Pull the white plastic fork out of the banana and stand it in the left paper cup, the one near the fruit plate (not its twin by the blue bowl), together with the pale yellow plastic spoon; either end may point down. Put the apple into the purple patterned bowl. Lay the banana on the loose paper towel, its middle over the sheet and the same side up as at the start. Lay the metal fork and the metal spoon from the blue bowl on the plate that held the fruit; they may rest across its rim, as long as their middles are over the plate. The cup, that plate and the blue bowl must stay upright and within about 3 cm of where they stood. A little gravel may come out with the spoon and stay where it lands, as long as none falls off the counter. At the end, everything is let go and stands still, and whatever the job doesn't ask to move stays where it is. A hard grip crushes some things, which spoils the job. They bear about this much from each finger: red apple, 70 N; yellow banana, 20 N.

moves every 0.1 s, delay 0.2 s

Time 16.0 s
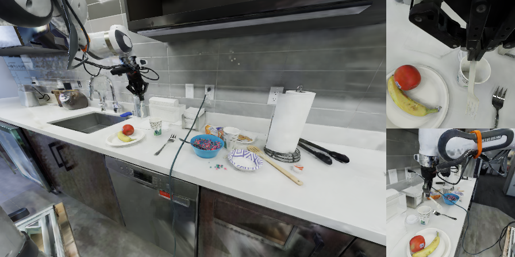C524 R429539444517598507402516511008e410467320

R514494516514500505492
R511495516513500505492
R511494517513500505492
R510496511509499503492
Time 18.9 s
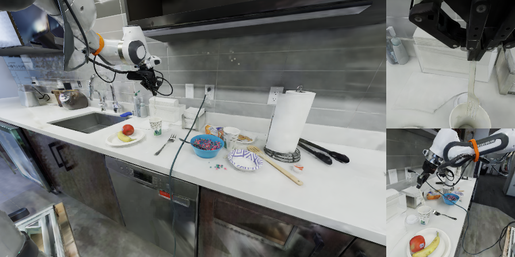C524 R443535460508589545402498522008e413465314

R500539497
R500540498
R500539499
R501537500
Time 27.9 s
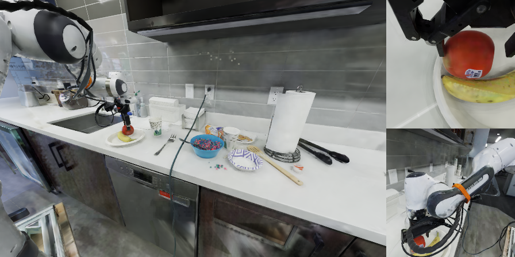C524 R393591449500600499442501581088e408481338

R498514505
R498513505
R498513505
R498512504
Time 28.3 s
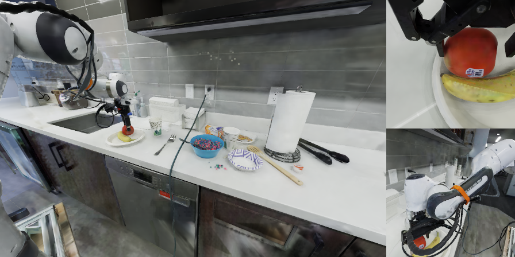C524 R393592449500600499442501582088e408481339

R497508503
R498503502
R499498501
R500496500
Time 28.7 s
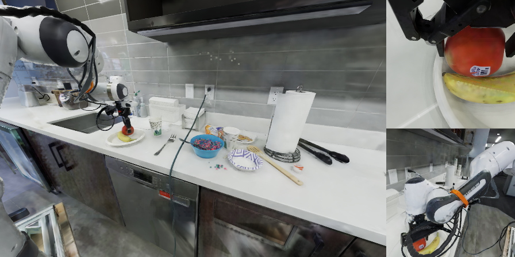C524 R393596450500600500443501582088e407483340

R500496500
R500496499
R500496499
R500496499
R500497499
R500498498
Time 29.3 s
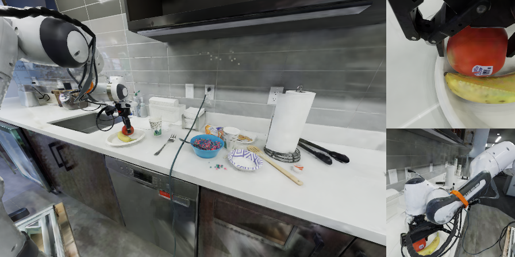C524 R393596450500600500443500582088e407483341

R500500498
R500500498
R500501498
R500501498
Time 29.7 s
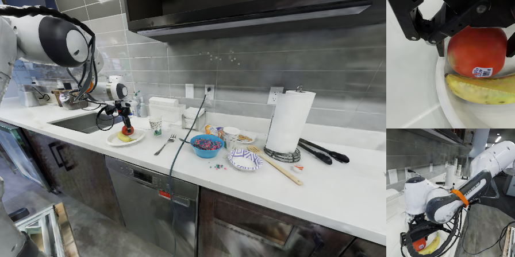C524 R393595450500600501443500582088e407482340

R500501498
R500501498
R500501498
R500501498
R500501498499500500460
R500500498500500500460
R500500499500500500460
R500501499500500500460
R500501499500500500460
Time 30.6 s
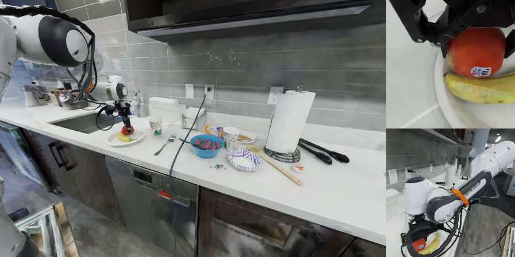C524 R393595450500600500443500582079e407482340

R500501500500500500460
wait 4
R500487500
R500473500
R504458498
R508446497
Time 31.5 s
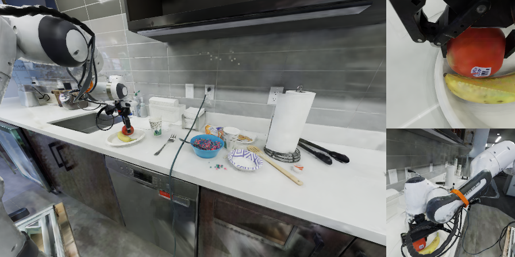C524 R393595450500600500444500583079e407482340

R518444493
R527448490
R534456486
R538464483500497501490
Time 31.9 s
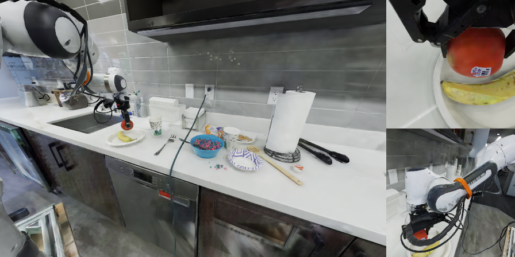C524 R395583448501600500445501583079e407478335

R540470480500497501490
R540472479501497500490
R539473479501497500490
R539473478501496500490
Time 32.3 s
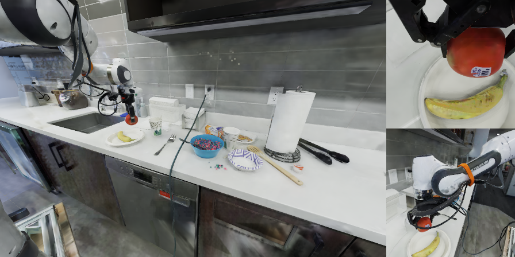C524 R407574444500600499445501583079e409473329

R539473478501496500490
R541474478501497500490
R541476478501497500490
R542478478501497500490
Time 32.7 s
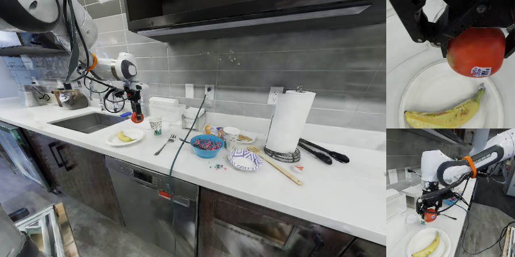C524 R419568438500600500444500583079e411469323

R542480479501497500490
R542481479501497500490
R542482479501496500490
R541482479501496500490
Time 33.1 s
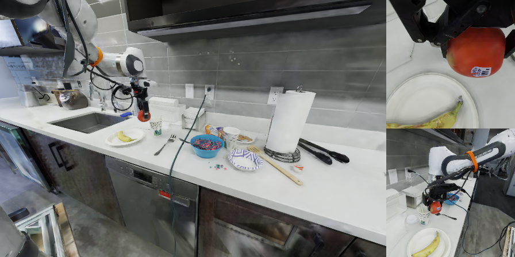C524 R432564431500600500444500583079e412466317

R542483480501496500490
R542484480501497500490
R542485480501497500490
R542486480501497500490
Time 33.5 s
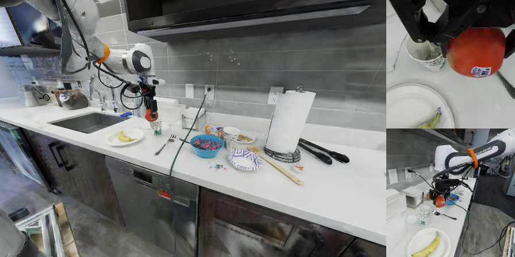C524 R445561425500600500443500582079e413464313

R542487481501496500490
R542488481501496499490
R542489481501496499490
R542489481501497500490
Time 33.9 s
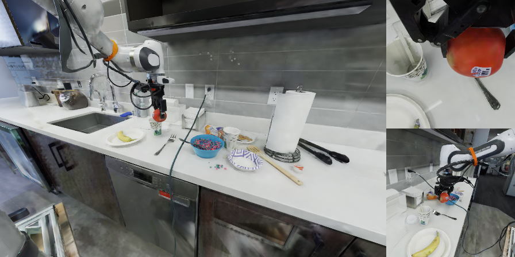C524 R458559418500600499443500582079e415463310

R543489482501497500490
R543490482501497500490
R544490483501496500490
R544490484501496500490
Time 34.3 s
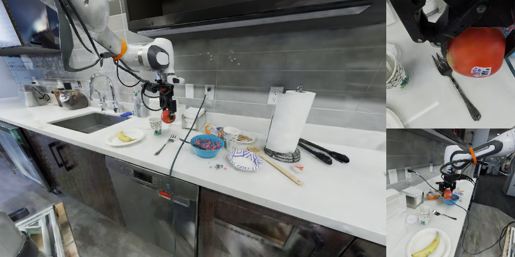C524 R471559411500600499442500582079e417463309

R544491485501496500490
R545491486501497500490
R546492488501497500490
R548493489501496500490
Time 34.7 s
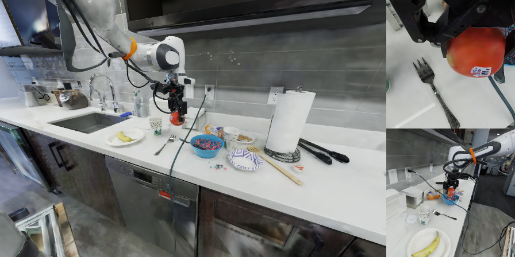C524 R484559404500600499442500581079e419463307

R549495491501496500490
R550497492500496500490
R551499492500496500490
R551500493500496500490
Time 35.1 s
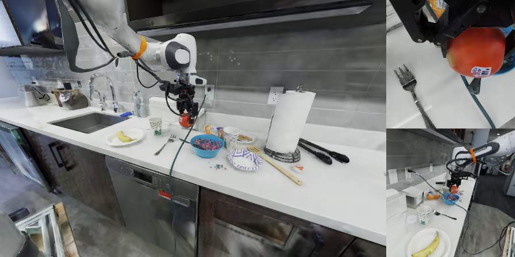C524 R496559396500600500441500581078e422464306

R552501493500497500490
R552502493501497500490
R552503493501497500490
R552504492501496500490
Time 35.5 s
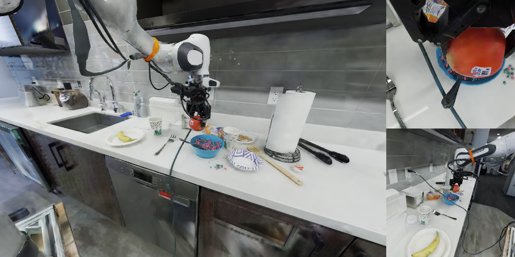C524 R509560390500600500440500580078e427466307

R552505492500496500490
R553507493500496500490
R553509493500496500490
R553511493501496500490
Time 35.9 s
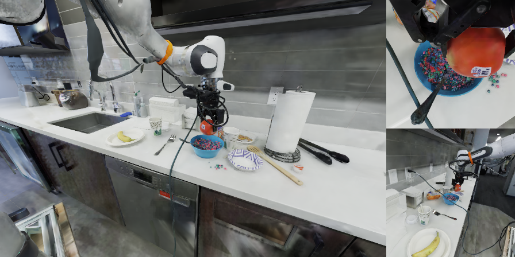C524 R522563384500600500440500580078e433469309

R552512493501497499490
R552513493501497499490
R552515493501497499490
R553516494501496499490
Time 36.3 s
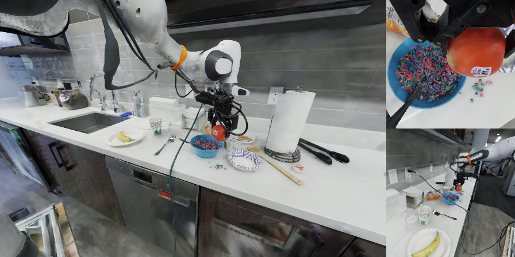C524 R534567378499600500439500580078e439473310

R553518494501496499490
R553520494501496499490
R551523494501497499490
R548526495501497499490
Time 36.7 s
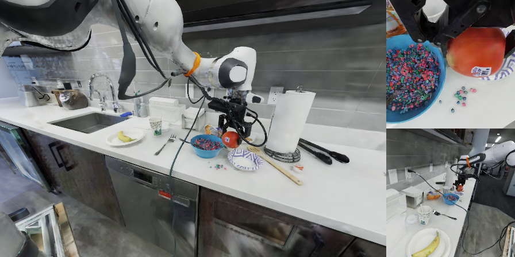C524 R546573372499600500439500579078e446478312

R538519500500497499490
R528522504501497499490
R520522508501497499490
R516522509501497498490
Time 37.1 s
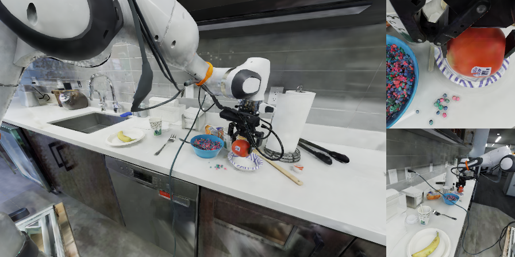C524 R555581368499600499439500579078e453485313

R515520510501497498490
R515517509502497497490
R515514509502497497490
R514509509502497497490
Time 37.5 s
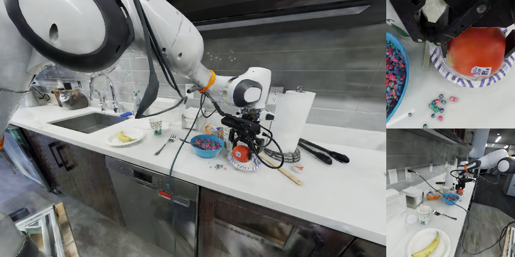C524 R556588368498600499439500579078e456489314

R513507509502497497490
R512507508502497497490
R512508508502497497490
R511509508502497498490
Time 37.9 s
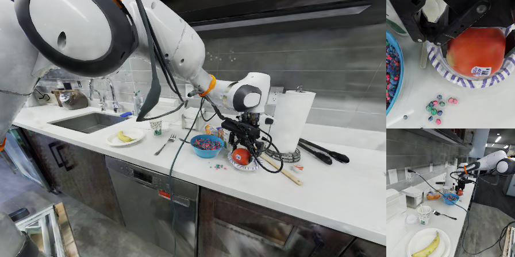C524 R557591368498600499438500579078e457490315

R511509508502497498490
R511507508502497498490
R511504508502497497490
R511501508502497497490
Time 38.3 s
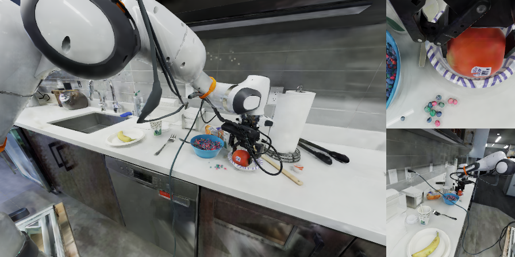C524 R557593368498600499438500579078e457491315

R511500508502497497490
R510500507502497498490
R510500507502497498490
R509500507
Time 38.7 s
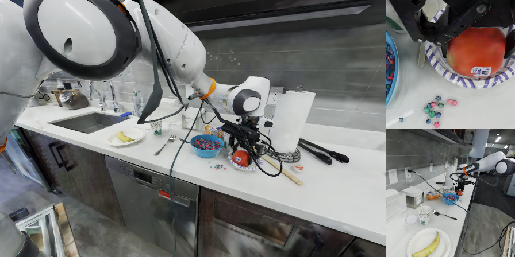C524 R557594368498600499438500579078e458491315

R508500506
R506501504
R504501502
R502500500
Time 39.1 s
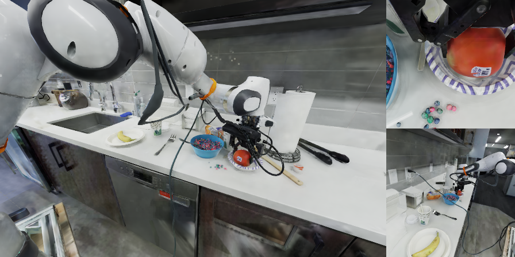C524 R559594370500600500436500577078e458492315

hold
hold
R498499499
R498499499
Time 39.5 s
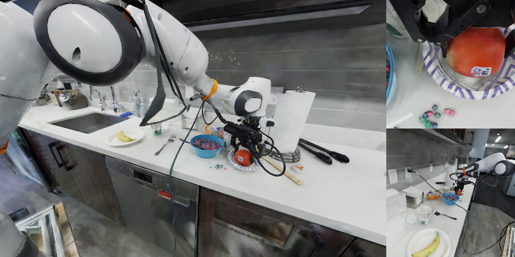C524 R560594370500600501436500577078e459493315

R498500499
R498500499
R498500499
R498500499
R498500499
R498500499
R498500499
R498500499
R498500499
R498500499
R498500499499501500514
R498499499499501500510
R499499499499501500510
R499499499499501500505
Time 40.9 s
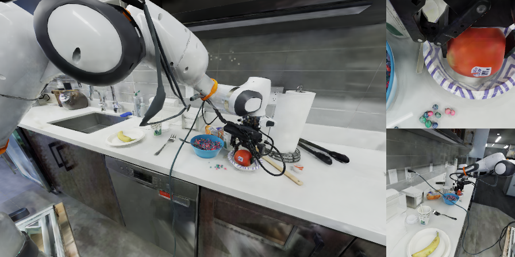C524 R560594370500600501436499577081e459493315

hold
hold
hold
hold
hold
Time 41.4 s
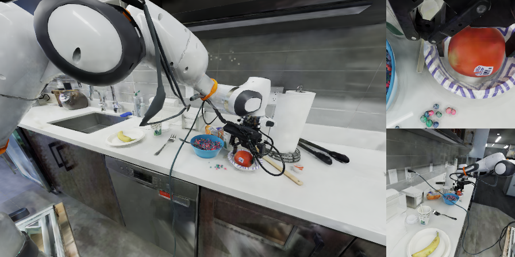C524 R560594370500600501436499577088e459493315

hold
hold
R501487499
R500473499
R500458500
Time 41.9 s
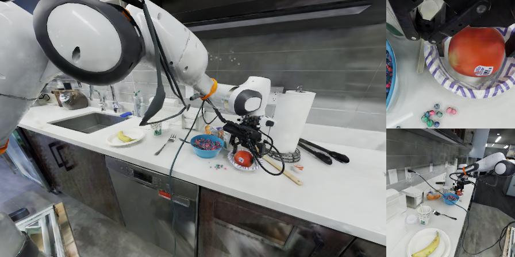C524 R560594370500600500437500578088e459493315

R500449501500502500500
R497453503501508501460
R495461505502514503460
R493476507503519505460
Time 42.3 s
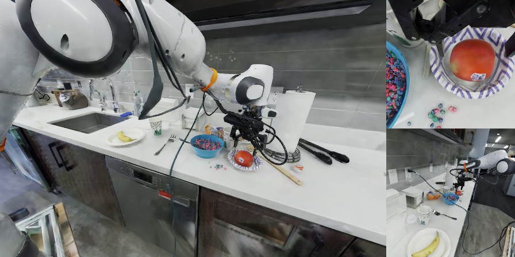C524 R559582370499600500438499579087e457490314

R491488510504522506460
R491497512505524506460
R491500512506525507460
R491501512506526507460
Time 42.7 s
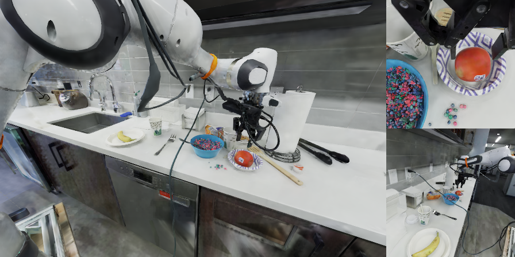C524 R557573371496600502454496589052e455487313

R491500511506526507462
R491500511506526507471
R491500510506526507481
R490501510505526507490
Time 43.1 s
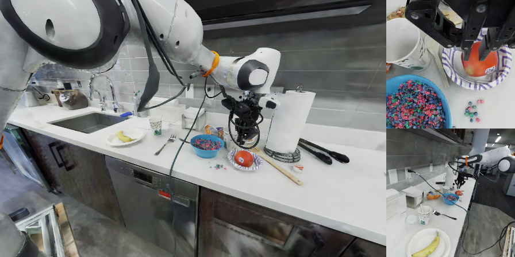C524 R554573374491599508479491597015e455487313

R488502508505526507500
R487503508505526507500
R486504508506526507500
R487505509506527506500
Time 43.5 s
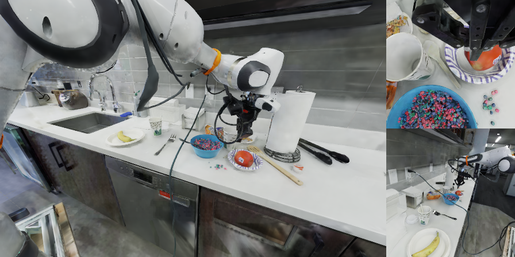C524 R552573376488598514505487599000e455487313

R488507510506527506500
R488510511506528505500
R487512511506528505500
R488518511506524504500
